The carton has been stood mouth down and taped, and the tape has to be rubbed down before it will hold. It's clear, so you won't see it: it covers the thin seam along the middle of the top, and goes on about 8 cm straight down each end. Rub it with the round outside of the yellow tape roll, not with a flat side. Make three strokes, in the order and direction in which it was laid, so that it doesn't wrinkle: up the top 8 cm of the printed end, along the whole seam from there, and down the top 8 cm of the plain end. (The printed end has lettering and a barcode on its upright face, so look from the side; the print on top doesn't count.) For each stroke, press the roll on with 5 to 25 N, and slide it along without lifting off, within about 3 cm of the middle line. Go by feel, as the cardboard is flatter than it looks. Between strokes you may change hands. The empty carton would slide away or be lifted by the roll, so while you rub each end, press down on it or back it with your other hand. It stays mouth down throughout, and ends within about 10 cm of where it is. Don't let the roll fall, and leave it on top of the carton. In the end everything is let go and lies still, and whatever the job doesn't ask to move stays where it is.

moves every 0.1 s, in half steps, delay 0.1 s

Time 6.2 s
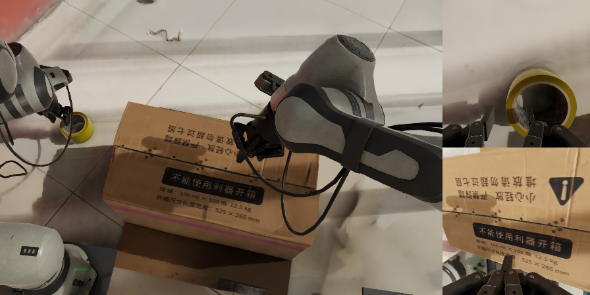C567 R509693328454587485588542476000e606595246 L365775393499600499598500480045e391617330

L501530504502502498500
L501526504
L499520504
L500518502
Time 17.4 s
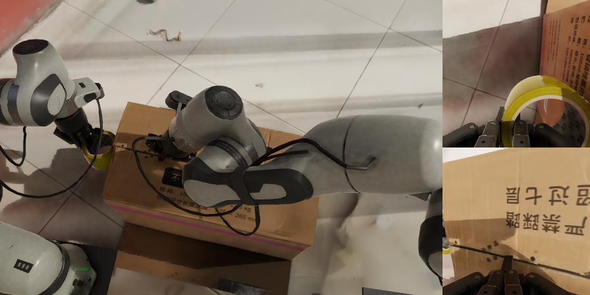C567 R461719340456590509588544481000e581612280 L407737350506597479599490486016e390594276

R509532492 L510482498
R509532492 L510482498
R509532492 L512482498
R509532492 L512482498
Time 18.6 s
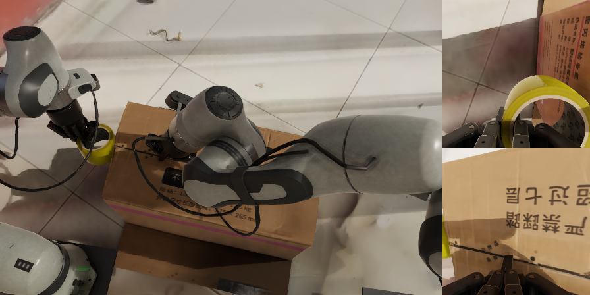C567 R461719340456590509588545481000e581612280 L407728350506598479599491486016e388594268

R509532492 L512482500
R509532492 L512482500
R509532492 L512480498
R509532492 L512480498
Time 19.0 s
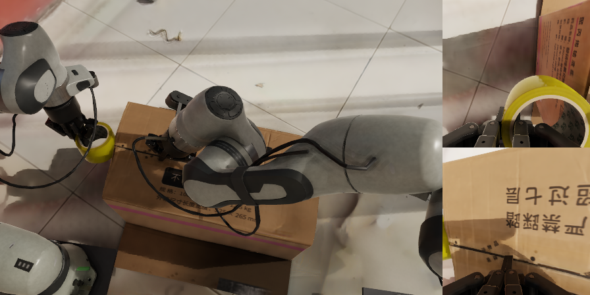C567 R461719340456590509588545481000e581612280 L407724350506598479599491486016e387595266

R509532492 L512480498
R509532492 L512482500
R509532492 L512482500
R509532492 L514484500
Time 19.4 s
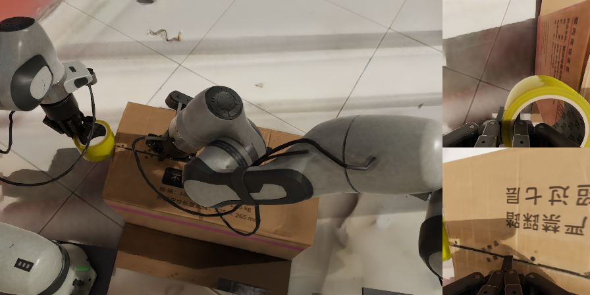C567 R461719340456590509588545481000e581612280 L407721350506598479599491486016e386595263

R509532492 L514484500
R509532492 L514488500
R509532492 L514490500
R509532492 L514494498
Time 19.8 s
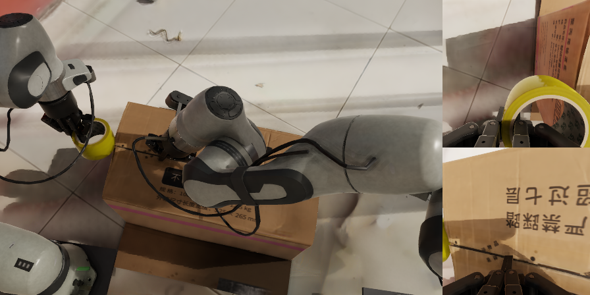C567 R461719340456590509588545481000e581612280 L407719350506598479599491486016e386595262

R509532492 L514496498
R509532492 L514496500
R509532492 L514496500
R509532492 L514496500
R509532492 L514496500
R509532492 L514496500
R509532492 L514496500
R509532492 L514496500
R509532492 L514496500
R509532492 L514496500
R509532492 L514496500
R509532492 L514496500
R509532492 L514494500
R509530492 L514492500
R509532492 L512484500
R509532492 L512478500
R507526495 L510468500504502499490
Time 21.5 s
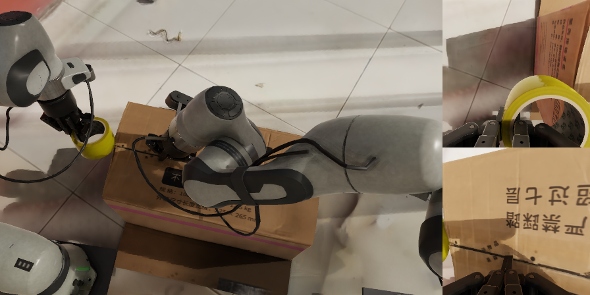C567 R461719340456590509588545481000e581612280 L408717350506597479599491486016e386595260

R505520495 L502464502511504502490
R506498497 L508460499515504504490
R504478499 L517462495517504503490
R521462492497506492500 L545474490513504504490
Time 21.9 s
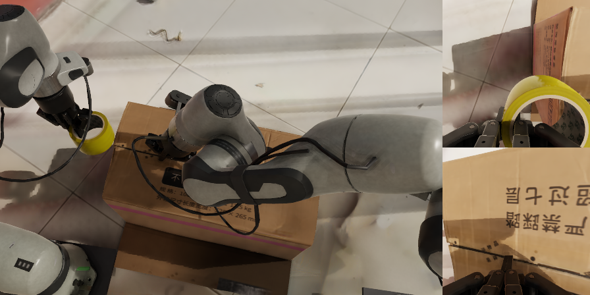C567 R461719340457590508588543481000e581612279 L409710351505599486598493483015e384597252

R539448489496514490500 L565486489511502504490
R538464485497512492500 L558496492506502501490
R542478485497512492500 L556498493
R552490485494516491500 L559500488502500500490
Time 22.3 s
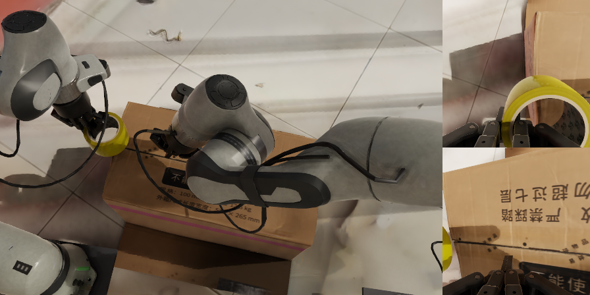C567 R467711338462592509588539474000e585607273 L419707349502600493598497481015e383599247

R566480481494520489500 L579500485
R546480482496514490500 L557502490
R546488482496514490500 L552502495502500498490
R554490485494518489500 L561502492504500499490
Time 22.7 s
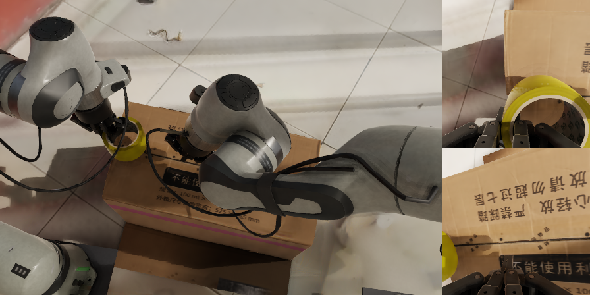C567 R478708335469595509587532462000e590602266 L431707346501600494598498481015e384599248

R572482480494520487500 L581502484
R550482482496514490500 L557502490
R548488484497514492500 L552502495502500498490
R556490484494518491500 L563500489
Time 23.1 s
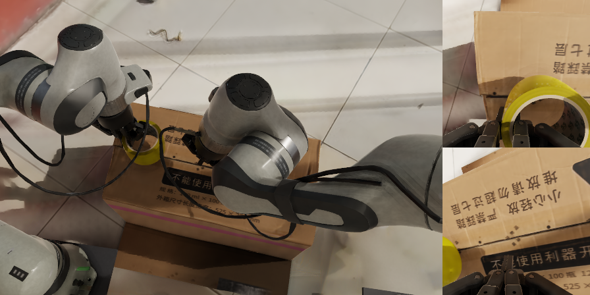C567 R489705331477597508584524450000e595599260 L443707343501600496598499481015e385598250

R572482480494520487500 L582502482504502499490
R550480482496514490500 L557502490
R548488484496516490500 L548506496
R560490484494520489500 L553508491502500500490
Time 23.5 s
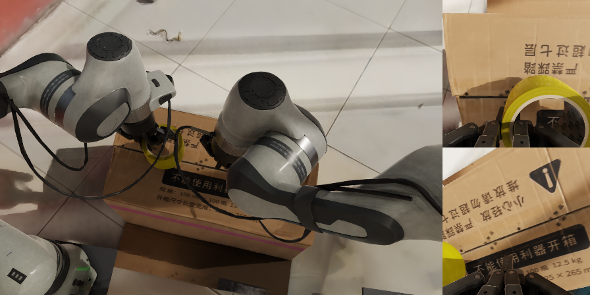C567 R500702328484599506578516440000e600597254 L455707341501600498598499480015e388597253

R574480480494520487500 L571510486
R546482484497514492500 L549508492
R536490486497512492500 L528510499
R536494488495512493500 L522512498
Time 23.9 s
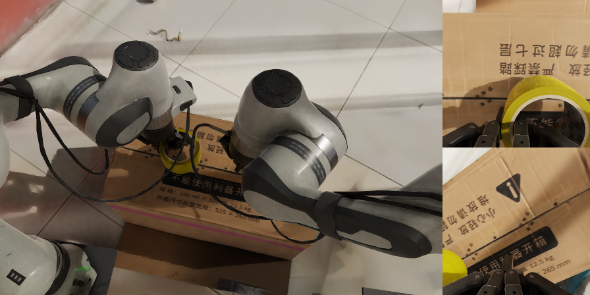C567 R511700324492600504571509430000e604595248 L464708339500600499598500480015e391596257

R543488489497512492500 L527516493502502500490
R535486490499510494500 L524512496
R527494489497508494500 L516508499
R517496495497506496500 L512506500
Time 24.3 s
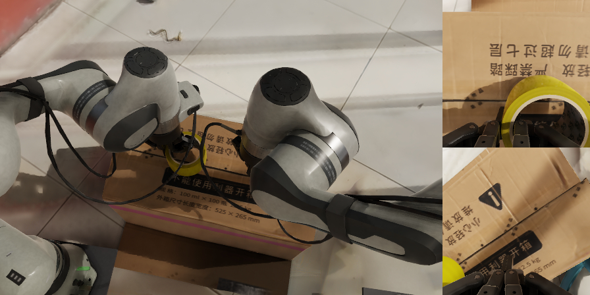C567 R518698322496600501566504425000e607595245 L468711338500600500598500479015e393595259

R516494497 L510510500
R515494495500504498500 L508512501
R519494493499506496500 L506514501
R517494493499506496500 L506514501
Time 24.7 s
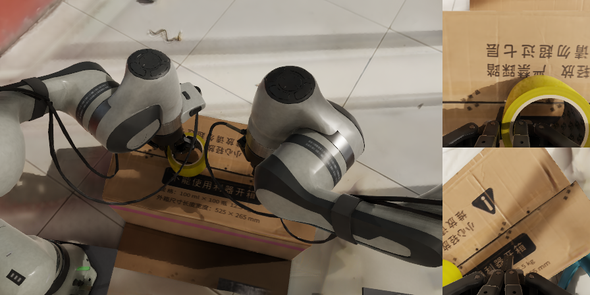C567 R520697321498600500564502423000e608594244 L469712338500600500598500479015e394595261

R513496496 L506512501
R508498499 L506510501
R504498501 L504510499
L504506499
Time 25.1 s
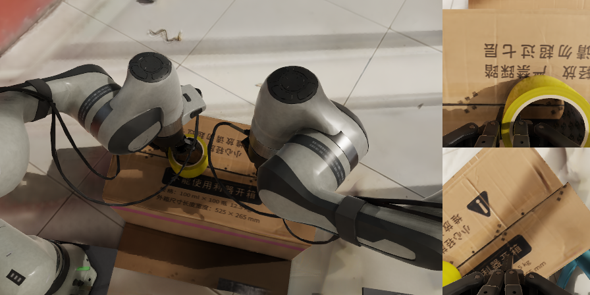C567 R522697321499600500562501422000e608594243 L469714338500600500598500479015e394595262

L504504501
L506500501
L506502501
L506502501
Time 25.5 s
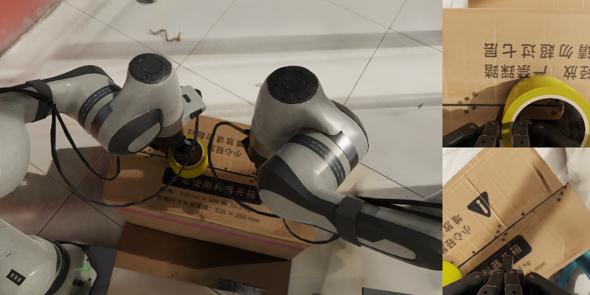C567 R522697321499600500562501422000e608594242 L469715338500600500598500479015e394595262

L504502501
hold
hold
hold
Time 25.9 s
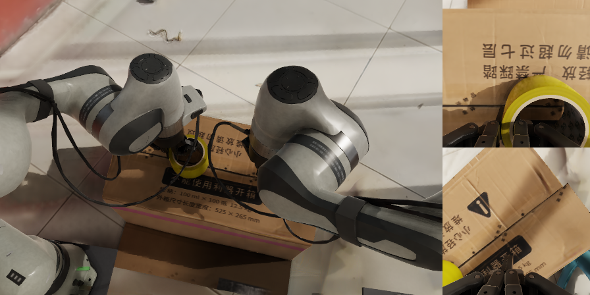C567 R522697321499600500562501422000e608594242 L469715338500600500598500479015e395595262

R500500500500502500540 L502500500500500500530
R500500500500502500540 L502500500500500500530
R500500500500500500540 L500500500500500500529
R500500500500500500533 L498502498500500500520
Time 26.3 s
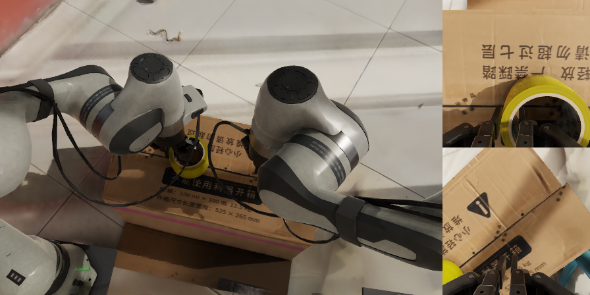C567 R522697321499600500562501421016e608594242 L470715338500600500598500479030e395595262

R500500498498500500524 L498486498500500500511
R500500498498500500515 L500468500
R490500502500500500507 L496442501498500500500
R479502506 L492428503
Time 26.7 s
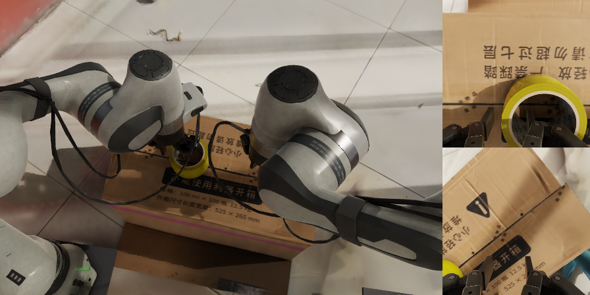C567 R522696321499600500562500421045e608594243 L470711338500600500598500479046e394595261

R477502506 L492440503496500501500
R457502509 L481458517488500502500
R439500512 L469472532480500503500
R437502513 L470476538480500503500
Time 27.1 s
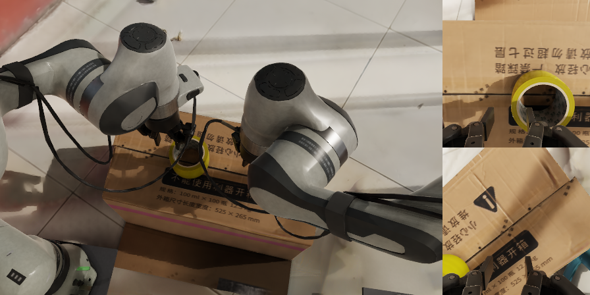C567 R516696322499600500562501421045e605595246 L467700341499600495598500479046e392595259

R443502514 L473490535481502505500
R440498516 L467506534479502506500
R425498513 L458512550475500506500
R447502511 L470506540482500503500
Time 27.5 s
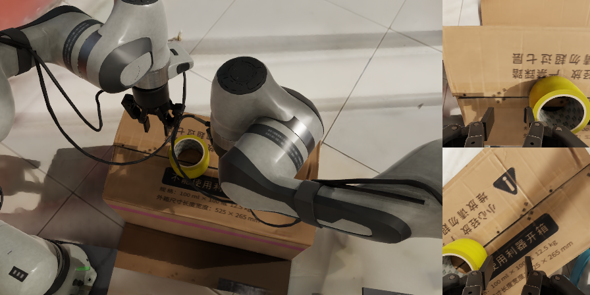C567 R503696325499600500562501421045e599597255 L460699348496598480598500480046e396594270

R461500511 L480506528487502504500
R467498508 L477510520487502504500
R461500507 L470518529485500505500
R467504508 L480516528488500502500
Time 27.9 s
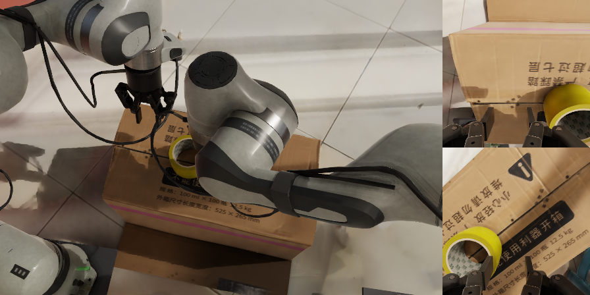C567 R494696327499600500562501421045e593600261 L454702355494595469598500480046e400595281

R477500506 L487508516490502502500
R482498501 L488500510494500501500
R486500502 L488504512494500501500
R487502504 L491506510494502503500
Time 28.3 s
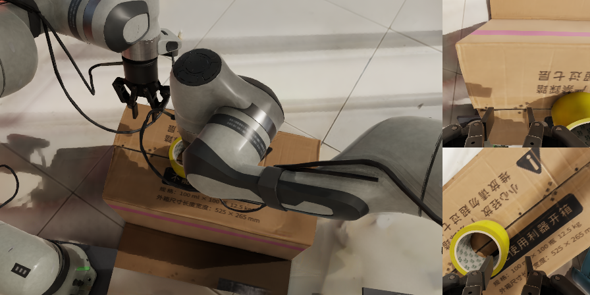C567 R489696328499600500562501421045e590602265 L451704359493593463598499480046e402596288

R486502502 L491506508494502503500
R486502502 L491506510494500501500
R486502502 L489504510
R490502502 L493502507
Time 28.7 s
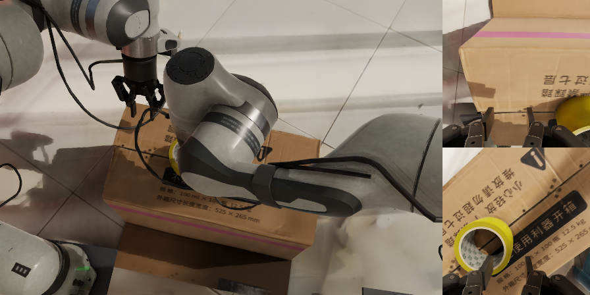C567 R487696328499600500562501421045e589603266 L450706360492591460598500479046e403597292

R494502499
hold
hold
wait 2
R500508500 L498508498498500502460
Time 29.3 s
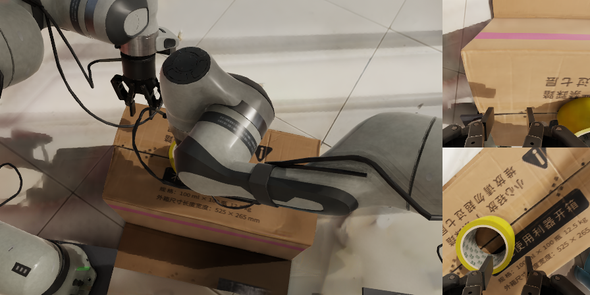C567 R486696328500600500562500421045e588603267 L449706361492591459598499479046e403597293

R500516502 L498516498498500502460
R498536502 L500534500498500500460
R497548505 L502546502500500500469
R499554504 L500542502500500500478
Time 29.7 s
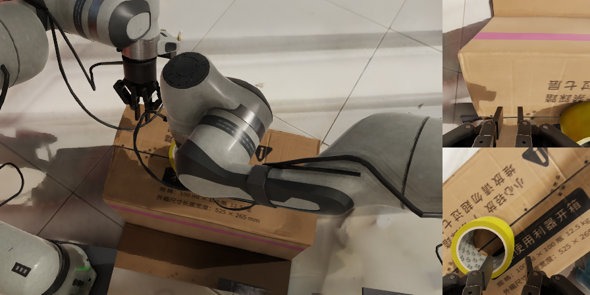C567 R486701328500600500562500421045e587604268 L449710361491590458598500479018e404598294

R499544504500502500500 L500530502500500500488
R498534502 L500518502
R498522502 L500514500
R498520502 L500512500
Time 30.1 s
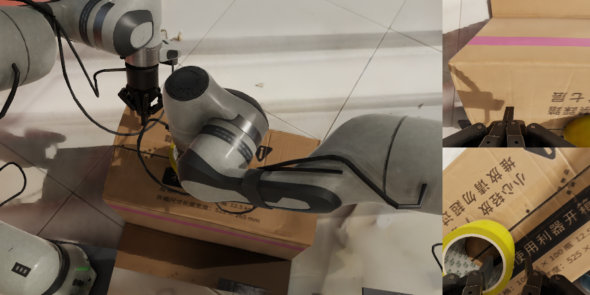C567 R486710329500600499561499421045e585606271 L449716361491590458598500479000e405599297

R500518502 L500510502
R498518502 L500508502
R500516502 L500510502
R500512502 L500508500
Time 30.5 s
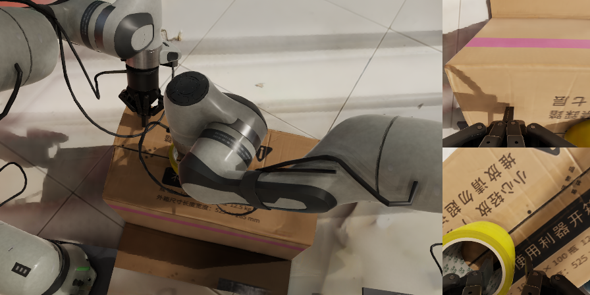C567 R486713329500600499561499421045e584606272 L449717361491590458598500479000e405599298

R500510500 L500510500
R498510502 L500512500
R500508502 L500510502
R500504502 L500508502
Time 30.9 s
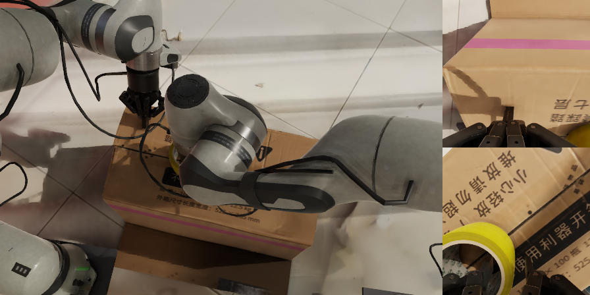C567 R486715329500600499561499421045e584607272 L449719361491590458598500479000e405599298

L500504502
hold
L500504502
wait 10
R500500500500498500460 L500504500
R500500500500500500460 L500506500
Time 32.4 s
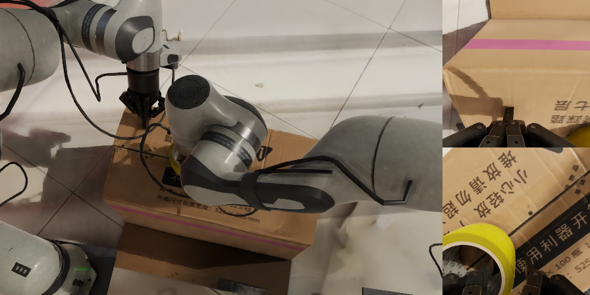C567 R486715329500600500561500421043e584607272 L449719361491590458598500479000e406599298

R500500500500500500460 L500508500
R500500500500500500468 L500508498
R500500500500498500477 L500510498
R500500500500500500484 L500510498
